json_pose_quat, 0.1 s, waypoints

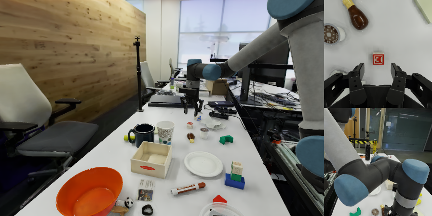R 501 -325 101, 0 0 -100, 95 -32 0, 50. Camera 445 553 437, 24 -91 -34, -97 -26 1
{"arm": {"position": [0.501, -0.325, 0.101], "rotation": [0.000, -0.812, -0.583, 0.001], "gripper": 0.050}}

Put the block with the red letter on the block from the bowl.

{"arm": {"position": [0.502, -0.326, 0.095], "rotation": [-0.001, -0.813, -0.582, 0.001]}}
